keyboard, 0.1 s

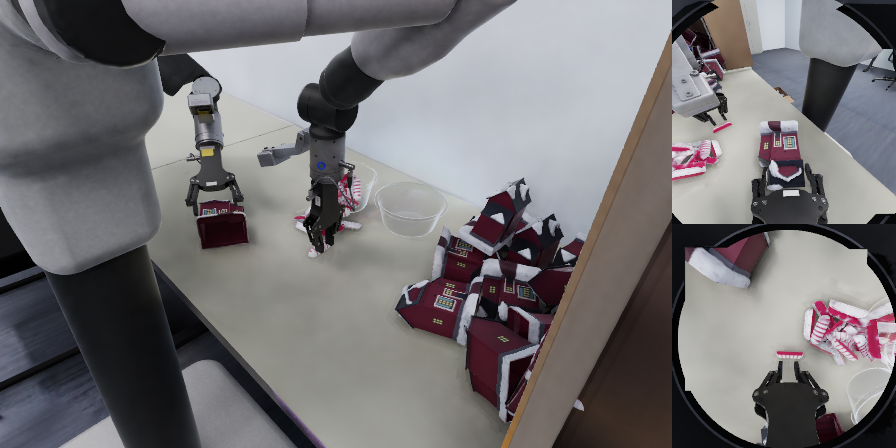R -13 493 661, 0 100 -1, 64 0 77, 21. L -235 487 766, 18 58 -80, -98 0 -22, 70. Camera 522, 1 56 83, 100 -2 0

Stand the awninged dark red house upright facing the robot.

R> r3 w1 x1 L> d1 k2
